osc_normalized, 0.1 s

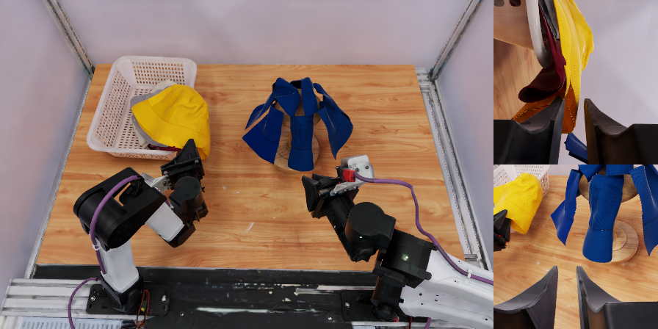R 208 -114 261, 92 38 -9, 36 -91 -17, 19. L 365 179 131, 93 37 -1, 2 -1 100, 20. Camera -161 -6 962, 50 3 -87, 3 -100 -2

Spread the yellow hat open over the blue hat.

[0.000, 0.000, 0.000, 0.000, 0.000, 0.000, 0.54, 0.010, -0.002, 0.001, 0.000, 0.000, 0.000, 0.54]
